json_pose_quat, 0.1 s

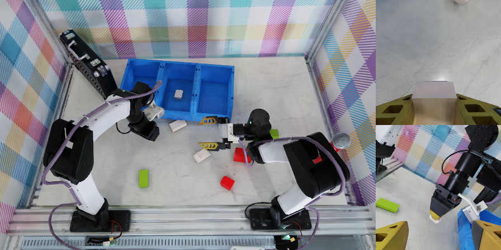R 237 -44 191, -3 100 0, 86 2 50, 59. L 296 147 72, 0 -20 -98, -53 -83 17, 30. Camera -165 -12 950, 50 1 -87, -1 -100 -2
{"right": {"position": [0.237, -0.044, 0.191], "rotation": [0.362, -0.344, -0.617, -0.609], "gripper": 0.059}, "left": {"position": [0.296, 0.147, 0.072], "rotation": [0.096, 0.956, -0.275, 0.026], "gripper": 0.030}}

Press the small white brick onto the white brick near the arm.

{"right": {"position": [0.248, -0.040, 0.193], "rotation": [0.354, -0.352, -0.612, -0.613]}, "left": {"position": [0.283, 0.119, 0.103], "rotation": [0.221, 0.934, -0.273, 0.059], "gripper": 0.000}}
